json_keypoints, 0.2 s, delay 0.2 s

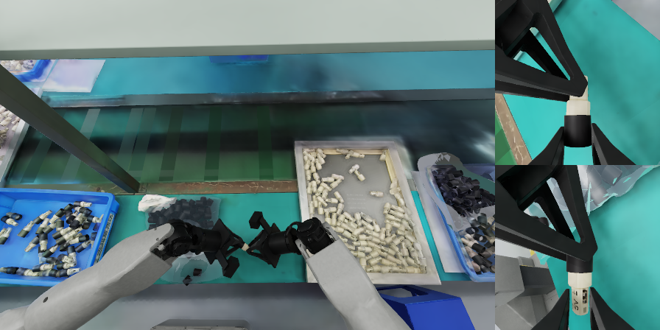R 471 -260 102, -6 73 -68, 77 -40 -50, 17. L 489 -219 106, 4 -65 -76, -67 55 -50, 22. Camera 398 -261 806, 45 1 -89, -1 -100 -2
{"right": {"points": [478.1, -348.3, 183.4, 457.3, -252.8, 111.4, 485.3, -267.5, 93.1]}, "left": {"points": [484.1, -140.9, 197.0, 474.6, -206.9, 95.0, 503.0, -230.1, 116.1]}}

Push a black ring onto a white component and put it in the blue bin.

{"right": {"points": [480.1, -349.1, 185.1, 454.7, -251.8, 115.3, 491.6, -271.4, 91.2]}, "left": {"points": [485.2, -138.5, 198.2, 478.1, -205.8, 97.5, 502.5, -225.7, 115.7]}}
